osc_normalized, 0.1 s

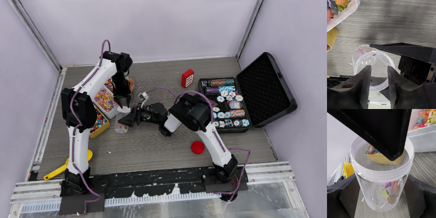R 289 136 79, 29 96 2, 69 -19 -70, 64. L 341 124 123, -7 0 -100, 10 -100 -1, 27. Camera -194 -40 894, 54 -2 -84, -7 -100 -2

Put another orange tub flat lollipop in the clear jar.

[0.000, 0.000, 0.000, 0.000, 0.000, 0.000, 0.51, 0.072, -0.019, 0.067, 0.004, -0.099, -0.003, 0.41]
